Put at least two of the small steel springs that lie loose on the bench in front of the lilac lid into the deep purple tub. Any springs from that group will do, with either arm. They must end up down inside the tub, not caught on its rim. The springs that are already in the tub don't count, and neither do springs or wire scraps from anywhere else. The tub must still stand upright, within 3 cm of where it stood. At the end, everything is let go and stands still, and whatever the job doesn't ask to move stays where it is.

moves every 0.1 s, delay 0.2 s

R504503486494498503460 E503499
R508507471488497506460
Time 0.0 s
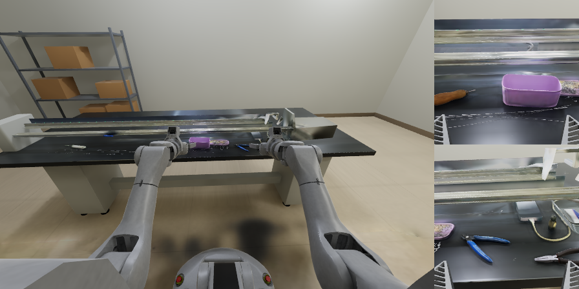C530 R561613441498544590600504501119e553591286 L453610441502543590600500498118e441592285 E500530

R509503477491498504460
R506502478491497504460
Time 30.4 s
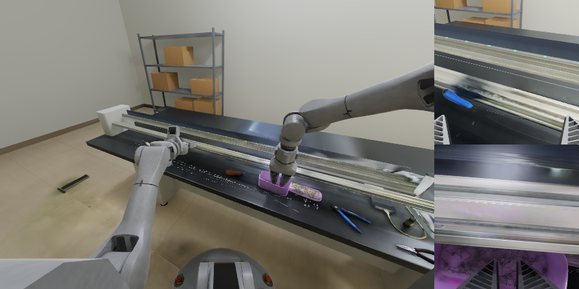C531 R570639388508598518593500462019e610519311 L453611439501543590600500499118e441593283 E500530

R499490498
R498481497
R496468494
R495460492
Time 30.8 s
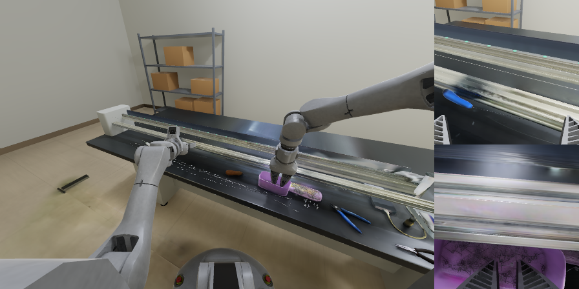C531 R570638387508598518593500462019e611518311 L453611439501543590600500499118e441593283 E500530

R492461487
R490466482
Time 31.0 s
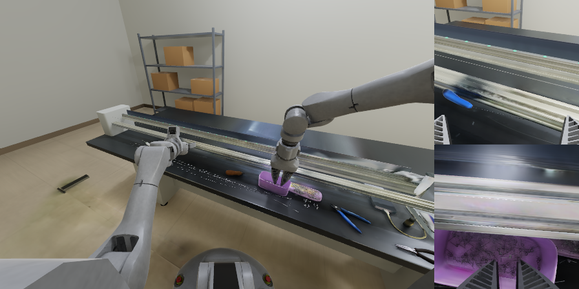C531 R570632385508598517593499462019e612515309 L453611439501543590600500499118e441593283 E500530

R491475482
R494482485
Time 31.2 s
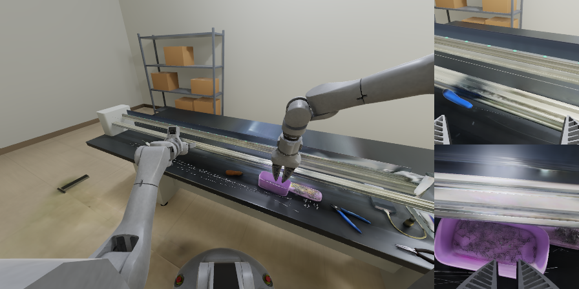C531 R568625382508598517593499462019e614512307 L453611439501543590600500499118e441593283 E500530

R497490492
R499495498
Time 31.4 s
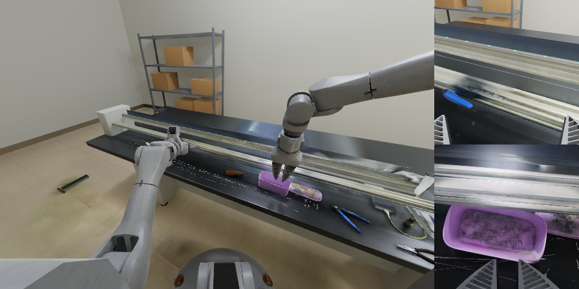C531 R566621378508598518593500463019e616510305 L453611439501543590600500499118e441593283 E500530

hold
hold
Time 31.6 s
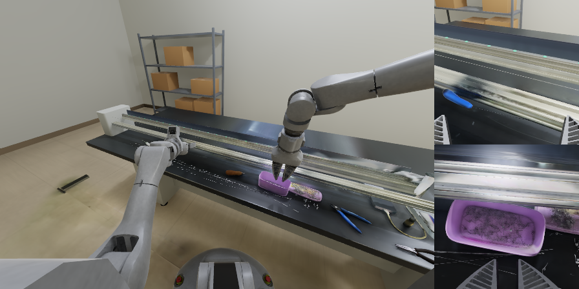C531 R566619377508598518593500463019e616509304 L453611439501543590600500499118e441593283 E500530

hold
hold
hold
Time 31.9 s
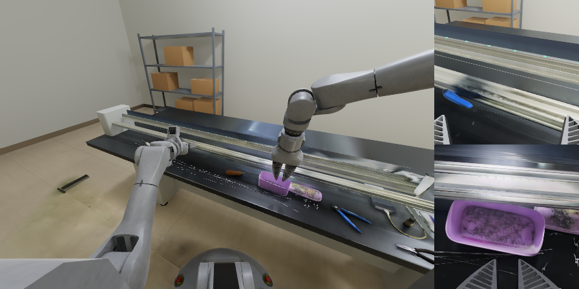C531 R566619377508598518593500462019e616509304 L453611439501543590600500499118e441593283 E500530

hold
hold
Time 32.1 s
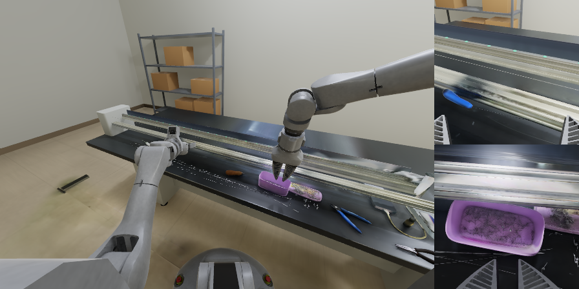C531 R566619377508598518593500462019e616509304 L453611439501543590600500499118e441593283 E500530

hold
hold
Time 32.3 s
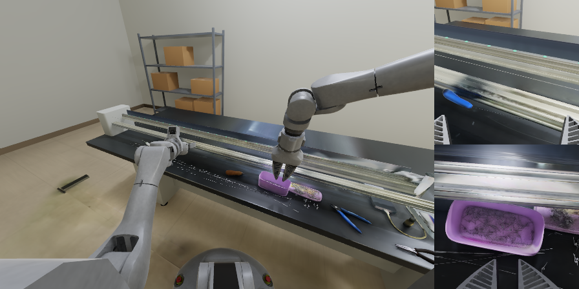C531 R566619377508598518593500462019e616509304 L453611439501543590600500499118e441593283 E500530

hold
hold
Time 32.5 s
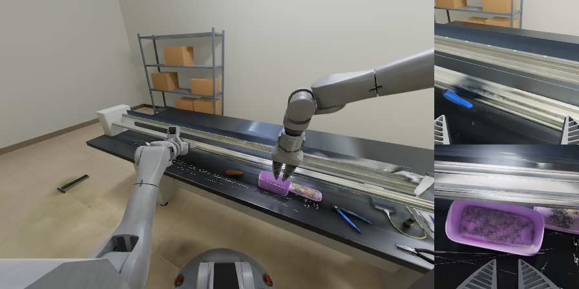C531 R566619377508598518593500462019e616509304 L453611439501543590600500499118e441593283 E500530

hold
hold
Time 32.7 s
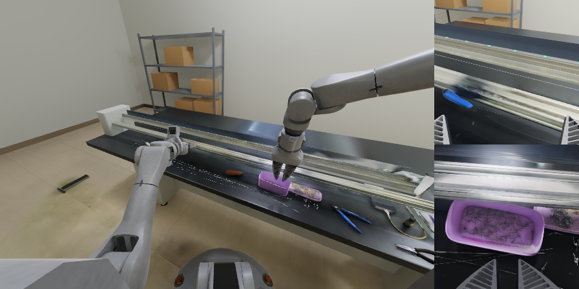C531 R566619377508598518593500462019e616509304 L453611439501543590600500499118e441593283 E500530

hold
hold
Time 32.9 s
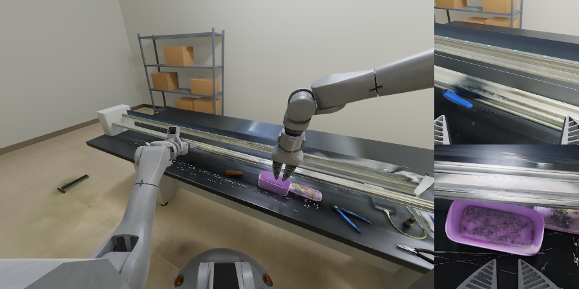C531 R566619377508598518593500462019e616509304 L453611439501543590600500499118e441593283 E500530

hold
hold
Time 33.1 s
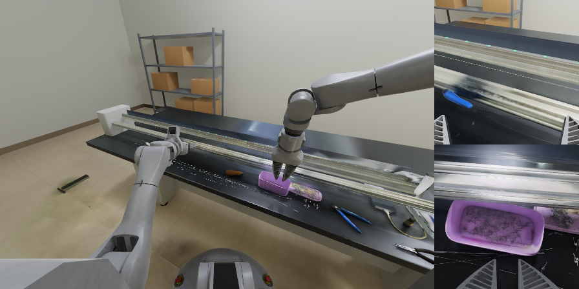C531 R566619377508598518593500462019e616509304 L453611439501543590600500499118e441593283 E500530

done
